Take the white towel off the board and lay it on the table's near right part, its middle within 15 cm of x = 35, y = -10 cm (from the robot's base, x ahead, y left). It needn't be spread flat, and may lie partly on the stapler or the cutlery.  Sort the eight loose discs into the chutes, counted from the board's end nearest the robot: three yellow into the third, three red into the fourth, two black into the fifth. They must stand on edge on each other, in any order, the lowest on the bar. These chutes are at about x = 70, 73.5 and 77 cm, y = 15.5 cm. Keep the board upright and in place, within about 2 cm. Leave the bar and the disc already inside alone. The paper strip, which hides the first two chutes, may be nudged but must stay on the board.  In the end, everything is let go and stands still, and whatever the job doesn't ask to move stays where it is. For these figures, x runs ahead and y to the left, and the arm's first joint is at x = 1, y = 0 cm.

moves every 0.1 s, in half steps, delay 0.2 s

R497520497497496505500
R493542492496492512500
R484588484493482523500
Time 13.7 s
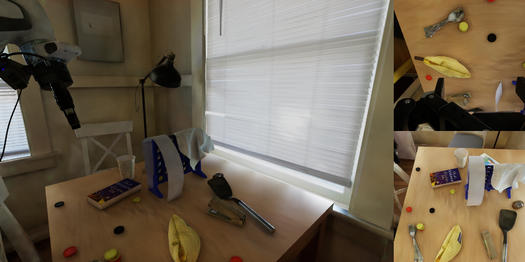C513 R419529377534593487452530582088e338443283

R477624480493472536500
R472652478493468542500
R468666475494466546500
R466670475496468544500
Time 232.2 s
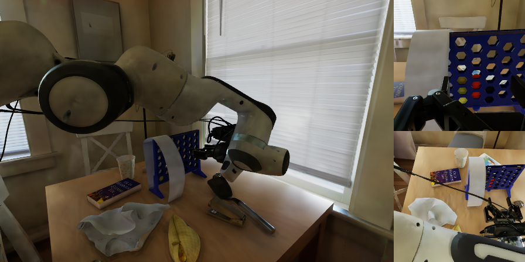C513 R498563435431510571572503569077e450503337

R496502487505500496500
R495498491505500496500
R495498491505500496500
R495498491505500496500
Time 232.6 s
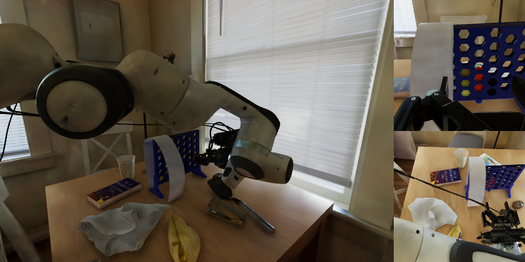C513 R498565433431510571572503569080e451504336

R495498491505500496500
R496498493
R496498493
R496496495
R497494497
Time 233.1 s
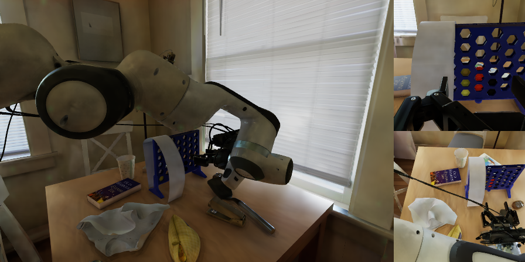C513 R498566432431509571572501570080e451504336

R497492499
R500492500
R501496502
hold
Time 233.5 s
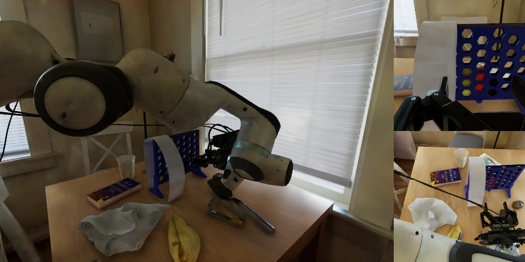C513 R497565432430509571572500570080e451503335

R501502504
R501504504
R503504503
R503504503
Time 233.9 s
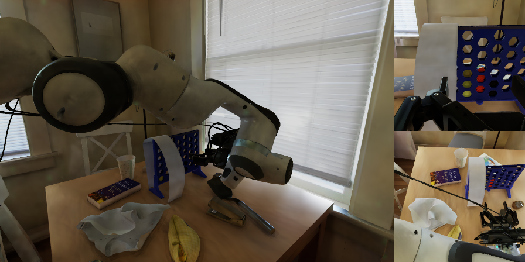C513 R497564431430509571572501570080e451502335

R503502503
R503502503
R503502503
R503502503
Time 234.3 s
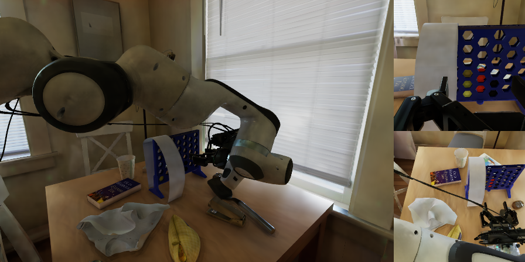C513 R497564431430509571572501570080e451502335

R503502503
R503502503
R503502503
R503502503
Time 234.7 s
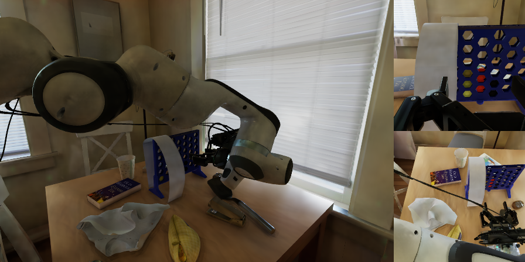C513 R497564431430509571572501570080e451502335

R503502503
R503502503
R501502504
hold
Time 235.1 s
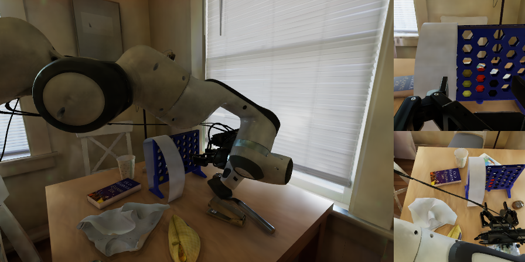C513 R497565432431509571572501570080e451502335

done
